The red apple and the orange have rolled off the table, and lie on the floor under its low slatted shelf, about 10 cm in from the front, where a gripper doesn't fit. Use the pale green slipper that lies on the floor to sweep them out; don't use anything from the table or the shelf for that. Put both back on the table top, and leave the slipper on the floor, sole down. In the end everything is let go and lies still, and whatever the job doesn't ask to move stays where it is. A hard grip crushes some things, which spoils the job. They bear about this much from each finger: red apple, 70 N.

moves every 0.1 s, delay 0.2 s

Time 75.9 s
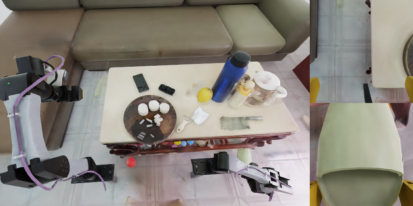C559 R673804296517555582598501479077 L406635341498587548600499506093

R514500493497502496490
R514500493497502495490
R514500493497502495490
R514500493497502495490
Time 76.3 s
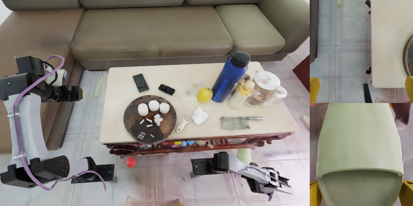C559 R673805296517555582598502478077 L406635341498587548600499506093

R514500493497502495490
R511501494497502496490
R508502494497502497490
R504505495497502497490
R500508496496502497490
R498510496495502497490
R496512497495502498490
R495513497495502499490
R494513496495501500490
R489514496495501500490
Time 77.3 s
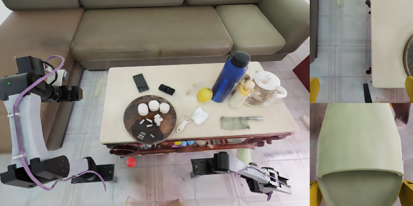C559 R672805296519555581597501477077 L406635341498587548600499506093

R484515496494501500490
R473518495493501501490
R463521495492501502490
R450519493491500504490
